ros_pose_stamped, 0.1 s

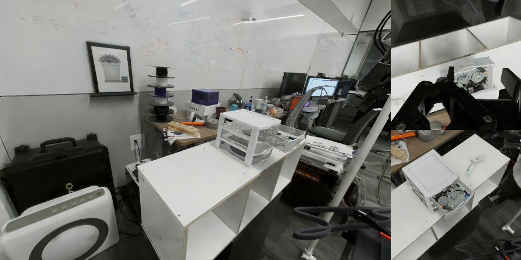R 330 -84 292, 26 20 -95, 16 96 24, 66. Camera 274 548 363, 71 -59 -38, -61 -79 8
pose: {position: {x: 0.3303, y: -0.0844, z: 0.2916}, orientation: {x: 0.097, y: 0.982, z: 0.113, w: 0.119}}
gripper: {position: 0.0655}

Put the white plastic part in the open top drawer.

pose: {position: {x: 0.3647, y: -0.1156, z: 0.2749}, orientation: {x: 0.028, y: 0.989, z: 0.105, w: 0.097}}
gripper: {position: 0.0667}
